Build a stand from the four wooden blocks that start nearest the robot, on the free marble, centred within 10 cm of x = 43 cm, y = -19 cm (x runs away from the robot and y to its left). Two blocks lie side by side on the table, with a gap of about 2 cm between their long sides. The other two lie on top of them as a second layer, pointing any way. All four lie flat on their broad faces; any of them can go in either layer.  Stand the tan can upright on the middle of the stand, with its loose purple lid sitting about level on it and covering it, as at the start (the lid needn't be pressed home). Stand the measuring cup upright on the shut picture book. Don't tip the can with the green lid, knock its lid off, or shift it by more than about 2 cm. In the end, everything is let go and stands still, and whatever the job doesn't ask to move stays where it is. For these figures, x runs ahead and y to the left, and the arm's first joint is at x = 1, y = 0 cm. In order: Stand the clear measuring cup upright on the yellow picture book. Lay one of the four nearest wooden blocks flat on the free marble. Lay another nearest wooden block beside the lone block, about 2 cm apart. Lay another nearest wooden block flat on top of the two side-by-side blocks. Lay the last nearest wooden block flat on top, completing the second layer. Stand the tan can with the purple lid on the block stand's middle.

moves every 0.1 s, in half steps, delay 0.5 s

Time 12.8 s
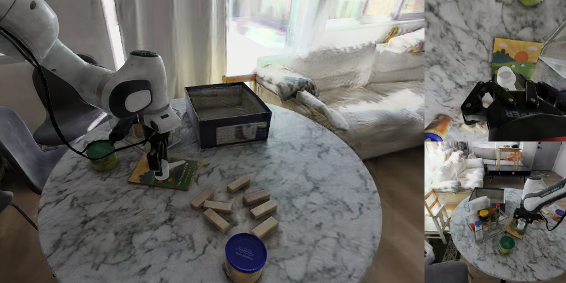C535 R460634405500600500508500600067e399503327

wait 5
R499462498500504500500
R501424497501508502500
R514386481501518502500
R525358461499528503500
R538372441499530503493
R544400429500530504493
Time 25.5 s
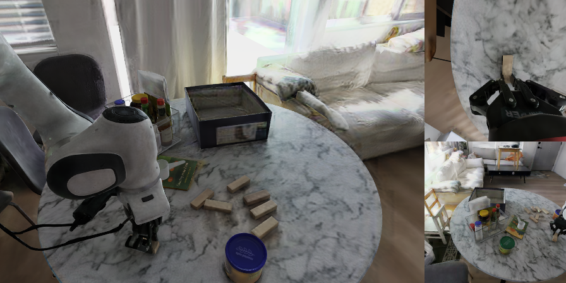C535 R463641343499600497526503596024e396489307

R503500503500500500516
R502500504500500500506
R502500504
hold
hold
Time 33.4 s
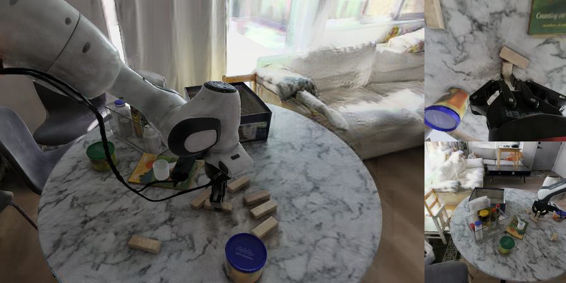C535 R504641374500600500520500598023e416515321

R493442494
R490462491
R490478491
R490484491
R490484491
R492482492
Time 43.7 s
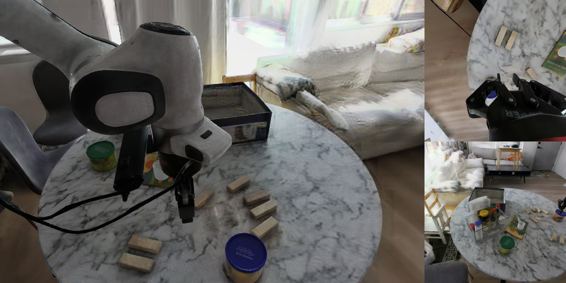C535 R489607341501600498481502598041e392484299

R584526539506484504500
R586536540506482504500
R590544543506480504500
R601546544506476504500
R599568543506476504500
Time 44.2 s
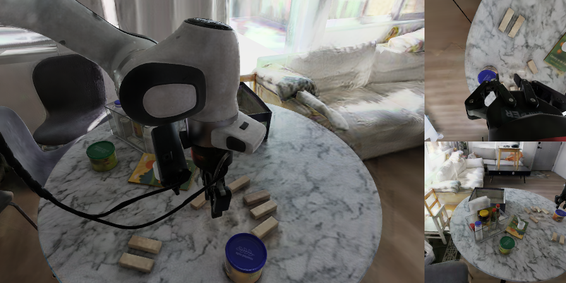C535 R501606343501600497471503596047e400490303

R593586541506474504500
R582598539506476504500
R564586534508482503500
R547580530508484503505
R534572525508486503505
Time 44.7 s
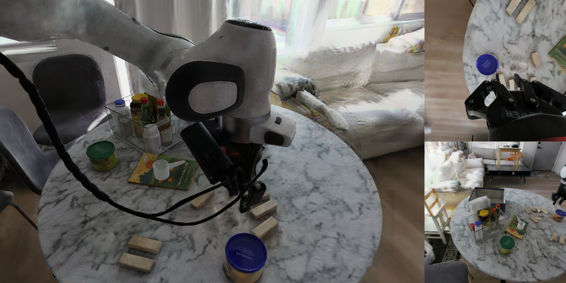C535 R515608347501600497459503591047e410499307

R526566521508488503500
R521562519507488501500
R519556518507490501500
R519552518507492501500
R520548517509494501500
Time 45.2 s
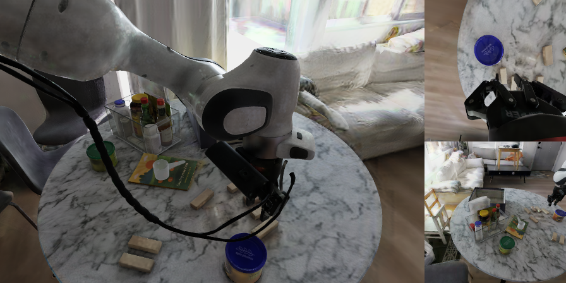C535 R525619350501600497448503585050e420511310

R520548516508494499500
R519548514508494499500
R520548516508494499500
R518542516508494499500
R518536516508496499500
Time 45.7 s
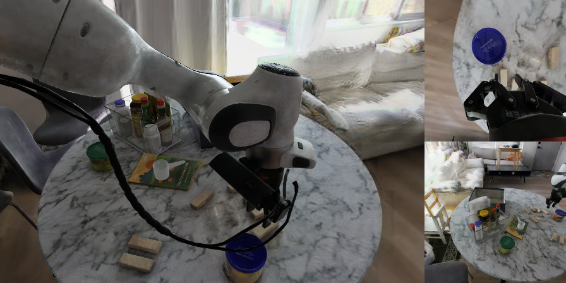C535 R526625351499600496443503582052e422516311

R517532515508498499500
R517530515508498499500
R517530515508498499500
R514530513508498499500
R514526512508500499500
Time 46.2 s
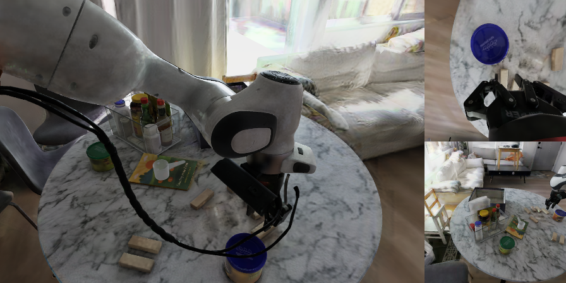C535 R526629351499600496441502581052e424518311

R510520509
R505510507
R502500506
R500494504
R497494503
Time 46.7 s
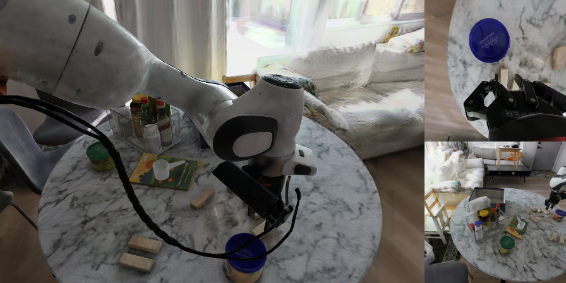C535 R528631352499600498440501580052e425520311

R496496500
R495498498
R494498496
R494498496
R494498496
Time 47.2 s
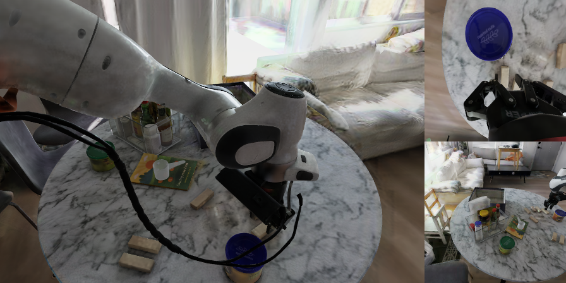C535 R529633353500600501441499580052e426522311

R494498496
R494498496
R494522496498496501500
R494548496498490501500
R497558497498492501500
R502562499
R506546504
R509528505
R511512506
R512504508
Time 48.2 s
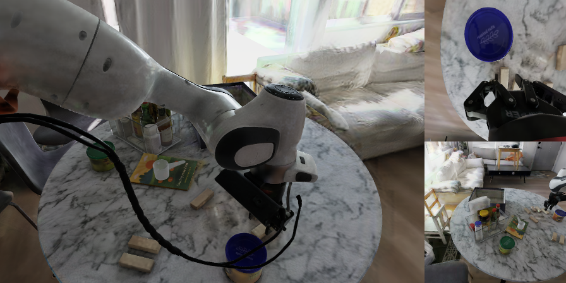C535 R528636353498600500438499579052e426523311

R512502508
R512504508
R511504506500498496460
R508504503501498497460
R507506501499500498460
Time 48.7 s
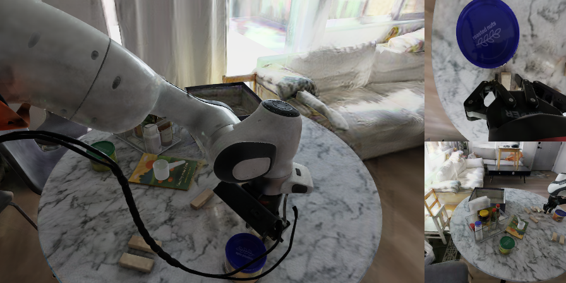C535 R527641352498600500438499578052e427525311

R504504500499500498463
R504502498499500498472
R501502497498500501477
R501502497498500501477
R499502498498500501477
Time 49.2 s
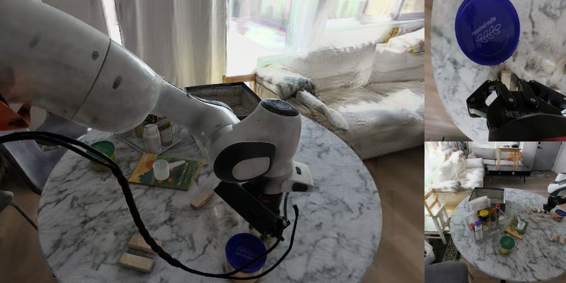C535 R528641353499600500437499578028e427526311

R498502496
R497502497
R497502497
R497502497
R497486497
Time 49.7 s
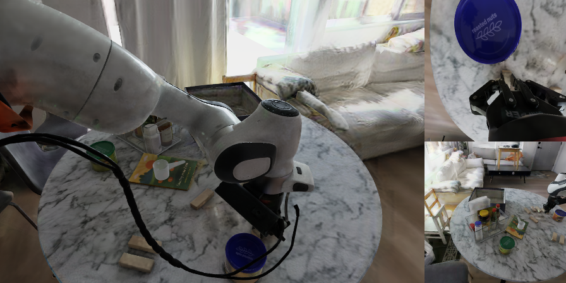C535 R529641354500600501437500578024e428526311

R497470497
R497446497
R497424499
R495430498
R491444495
R489462494
R488476492
R488480492
R488480492
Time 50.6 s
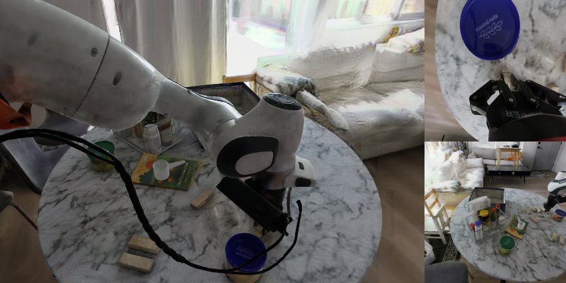C535 R530636354500600500437500577024e427525311

R488482492
R490484491
R491490493
R493496494
R495500498
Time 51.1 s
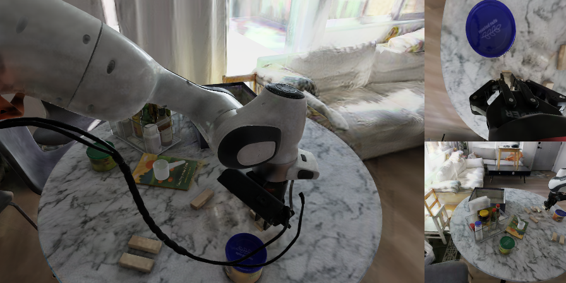C535 R530634354500600500437500577024e427524311

hold
R501504502
R503502503
R506502504
R506502504
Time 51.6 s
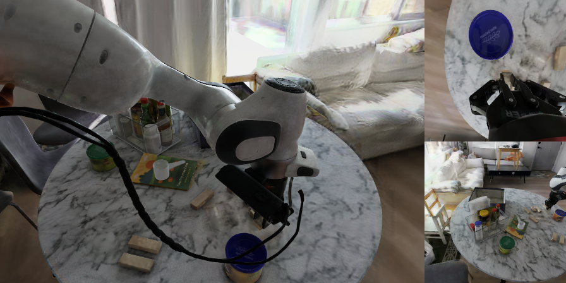C535 R529631353499600500437500578024e426521310

R506502504
R506502504
R506502504
R506502504
R494464500501492497490
R481428497501482497490
R455416486500476500490
R425418477501472502490
R401432470499472503490
R411456475499476503490
R405476471499476503490
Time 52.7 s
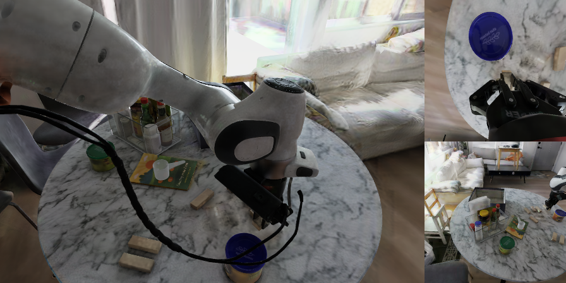C535 R529630353500600500437500578024e425519310

R400488468501474502490
R392494465501472502490
R411494470500478500490
R409490469500478500490
R404490467500476500490
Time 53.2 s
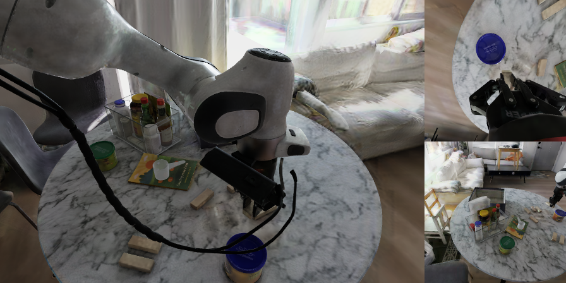C535 R520618351500600500428500570024e417507307

R396490464502472499490
R414490471502476499490
R413488469502476499490
R410488466501476497490
R402488463501474497490
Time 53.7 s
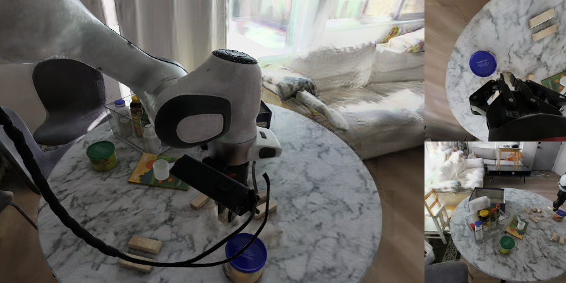C535 R506618346499600499421500562024e409497304

R420488469501478497490
R418490470501478497490
R415494469501476497490
R407498465502472499490
R425496471502478499490
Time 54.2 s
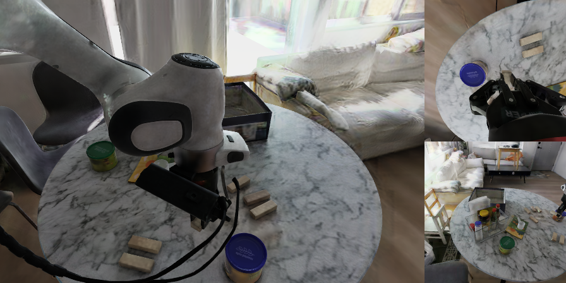C535 R491618342499600499414499552024e400489300

R431512470501478497490
R434528473503476497490
R434542473501474497490
R448534479501478497490
R468536485501482497490
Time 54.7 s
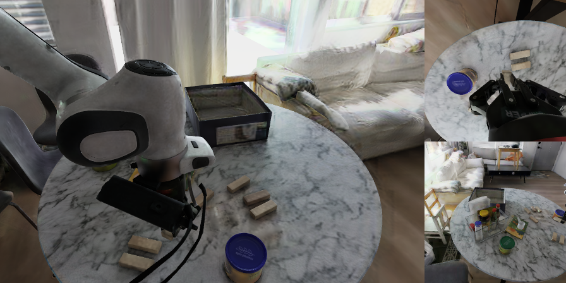C535 R474619337498600499409499541024e391483296

R485532491501486497490
R495534493501488497490
R501536497502488499490
R504536498502490499490
R504532500502490499490
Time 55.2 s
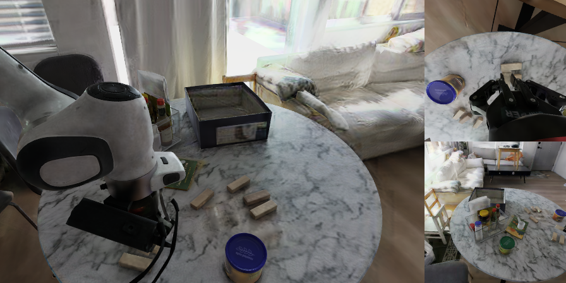C535 R463627333499600499405499531024e388481295

R507528501502492499490
R507524501502492499490
R507522501502492499490
R507522501502492499490
R507518501502492499490
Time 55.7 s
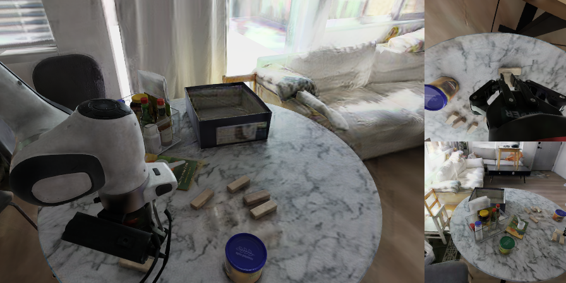C535 R461632332500600499404500528023e390482296

R507512501502492499490
R507508501502492499490
R507504501502494499490
R509502501
R509502501
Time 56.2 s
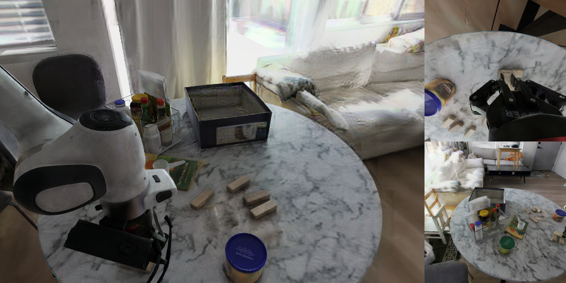C535 R461636332500600499404500527023e393484297

R507502501
R505502502500496500525
R503502503500498500525
R503502503500500500525
R505500502500500500516
